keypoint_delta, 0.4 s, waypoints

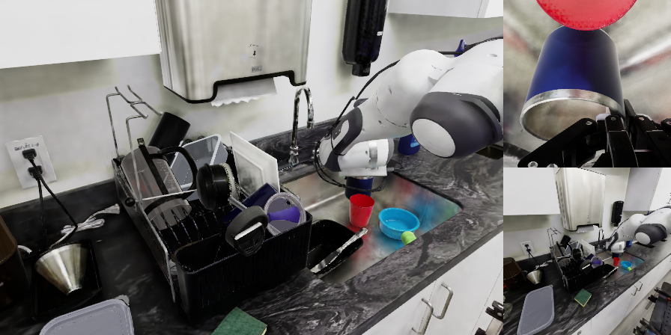R 326 572 997, 9 88 47, -99 5 10, 9. Camera 690, 0 48 88, 100 1 0

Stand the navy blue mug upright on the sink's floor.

R500525506492502495509502494
